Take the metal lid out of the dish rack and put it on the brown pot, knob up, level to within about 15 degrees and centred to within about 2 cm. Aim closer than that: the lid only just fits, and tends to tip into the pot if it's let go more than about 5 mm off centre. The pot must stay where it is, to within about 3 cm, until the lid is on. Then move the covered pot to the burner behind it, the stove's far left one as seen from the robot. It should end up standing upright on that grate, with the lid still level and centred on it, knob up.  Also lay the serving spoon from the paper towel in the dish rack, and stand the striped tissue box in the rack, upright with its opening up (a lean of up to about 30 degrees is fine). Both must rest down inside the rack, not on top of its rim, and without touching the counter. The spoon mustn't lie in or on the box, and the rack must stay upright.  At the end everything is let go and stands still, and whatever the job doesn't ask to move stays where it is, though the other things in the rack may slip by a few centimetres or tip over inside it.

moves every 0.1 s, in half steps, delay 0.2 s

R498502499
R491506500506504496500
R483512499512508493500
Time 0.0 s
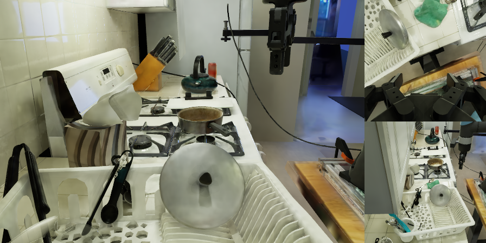C518 R545521383504600501542497591085

R472520498520512490500
R461528493525514489500
R451536486533516491500
R444542478539516492500
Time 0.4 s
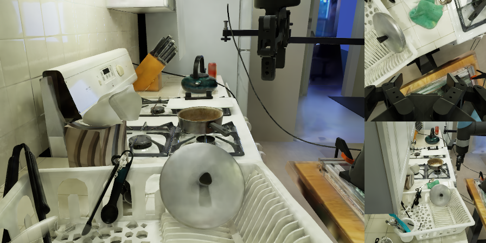C518 R541523383509599509547488587085

R437548469544516496500
R434554458545514503500
R430560446548512511500
R433562436548510516500
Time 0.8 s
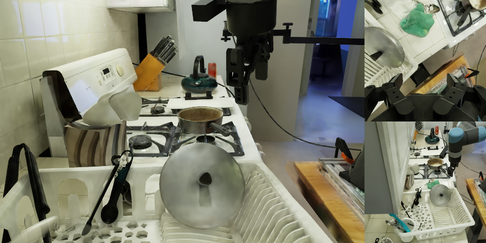C518 R531531379515594532555466576085

R435564426546508519500
R443564418540504523500
R453564416537500526500
R464558421530498525500
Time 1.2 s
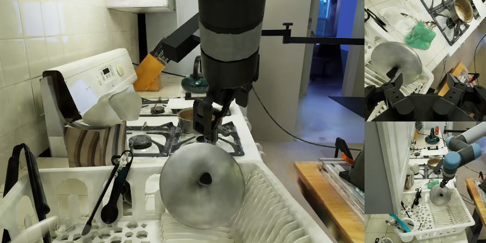C518 R518542367508582557563451560085

R472550432524498524500
R481540447518498519500
R489526466510498511500
R497512483505498504500
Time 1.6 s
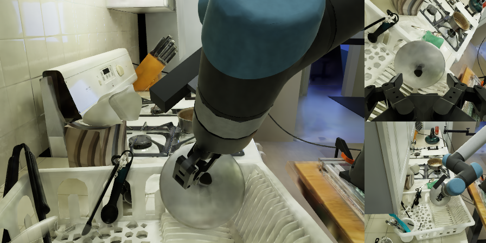C518 R512551354496570571571452552085

R500504496
hold
hold
hold
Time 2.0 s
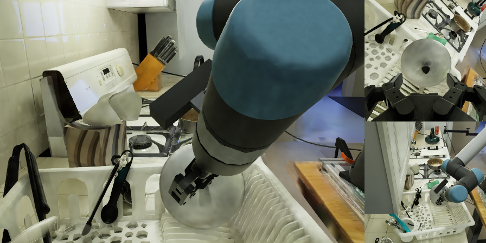C518 R510554350493568573572453551085

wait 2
R503506504501508507460
R501508507499516517460
R499510511499524526461
R499510513497528530475
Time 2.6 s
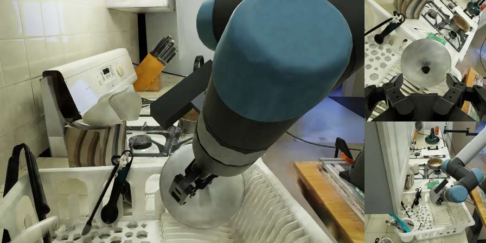C518 R511554351493568573575455549077

R500510515496530531489
R499512517496530531500
R499512517496528531500
R498510514498530532500
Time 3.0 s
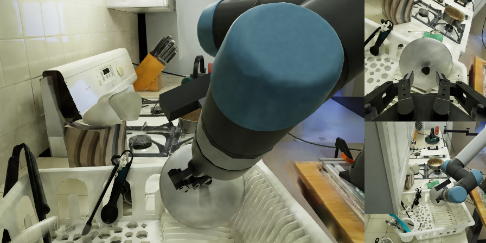C518 R510556353493568573589471536045

R500512515496530531500
R497510516497530530500
R497516521499520522500
R495518524500514515500
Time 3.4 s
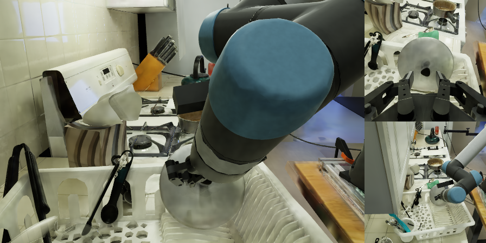C518 R510558355493567574597488521044

R499516522499506506500
R497514521
R499516522
R496516522
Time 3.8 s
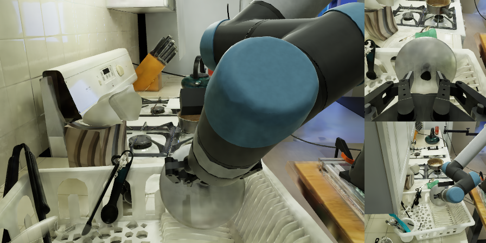C518 R510561358493567574599499511044

R498516519
R499508511500500500460
R501504507500500500460
R500500504500500500460
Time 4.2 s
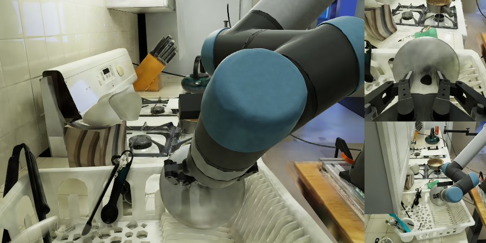C518 R509563361493567573599499511044

R498500504500500500472
R499500502500500500480
R499498502500500500481
R499500502500500500481
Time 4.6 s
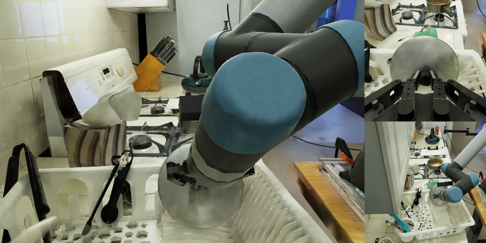C518 R509564362492567574599499511019

R500500500500500500481
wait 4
R501488498
R500476496
R501470494
R501468494497500501490
R501468494494500499490
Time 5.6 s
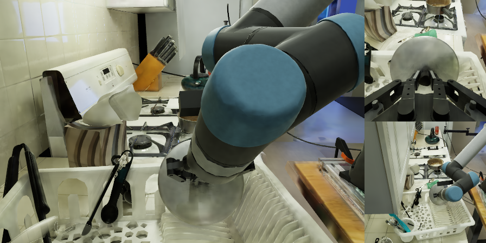C518 R509562362493567574599498511019

R499464493492500498490
R499468493492500498490
R498466495485500500490
R500466496474500499490
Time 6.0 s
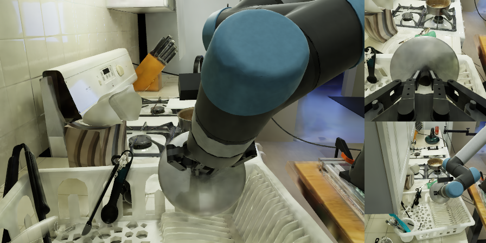C518 R510557361493570571599498511019

R499470497474500499490
R501474498470500497490
R498478499467502496490
R499476502460502495490
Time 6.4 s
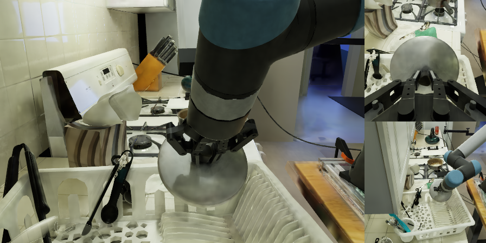C518 R510551360494579561599498512019

R499476502460500495490
R500476500460500497490
R498474499460500497490
R500478500466500497490
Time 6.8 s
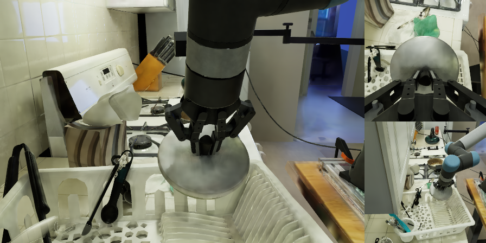C518 R510547360497591541599498512019

R499480502470500497490
R500490500483500499490
R500494500494500499490
R500500500
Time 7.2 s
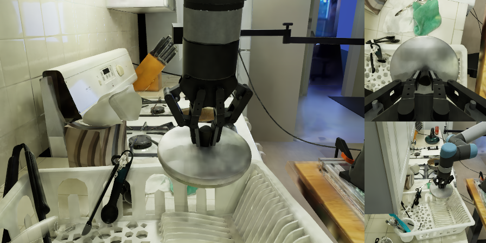C518 R510544360499598521599498512019

hold
hold
hold
R497500505
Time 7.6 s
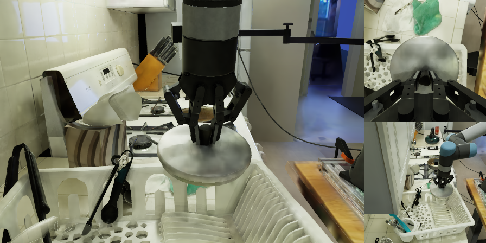C518 R510544360500598520599498512019

R489502524498498499490
R479504550497498496490
R468506578496496494490
R463508604497494492490
R461512627495492491490
R464512649493490492490
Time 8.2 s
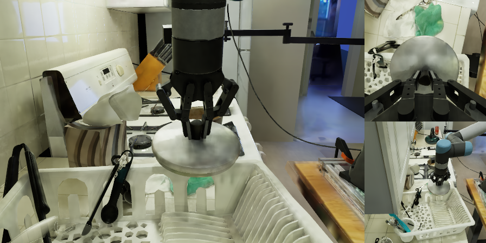C518 R506544370502598518599496514019

R469514666491490491490
R477516681490490493490
R491518690488490492490
R504516696487488494490
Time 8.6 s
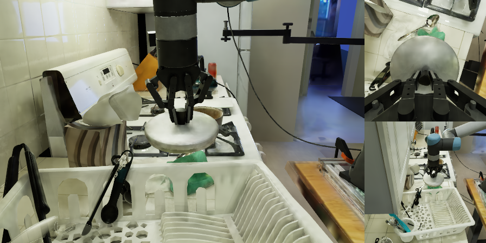C518 R500546393505599515598492520019

R518516698487488494490
R531516693488488497490
R543516688489488499490
R553514675490488502490
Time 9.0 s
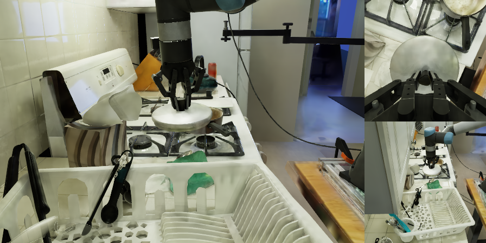C518 R500549428508599508596490527019

R561514658490490502490
R563514640492492503490
R561512619493492501490
R555510596495494502490
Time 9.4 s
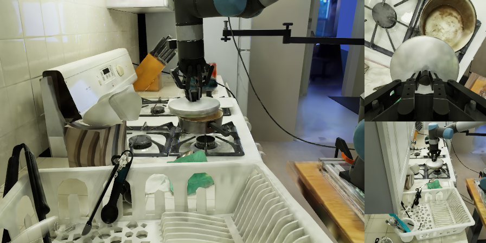C518 R509551460508600502593492535019

R543508569495496502490
R527506541
R512504517
R505504504
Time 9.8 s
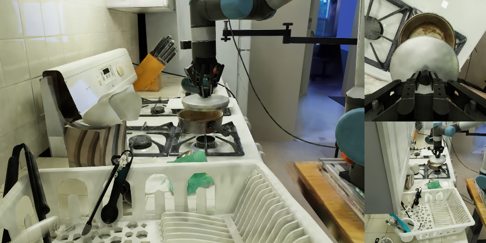C518 R519552479506600499592495539019

R502504501
hold
hold
hold
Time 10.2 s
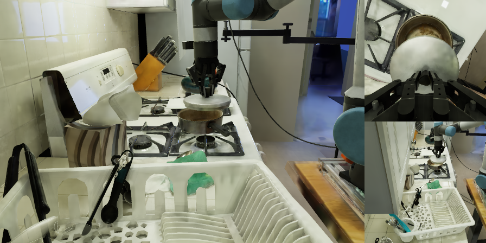C518 R520553481506600498592495539019

hold
R495504511
R490506522
R486506529
R491502524
R491502524502498501490
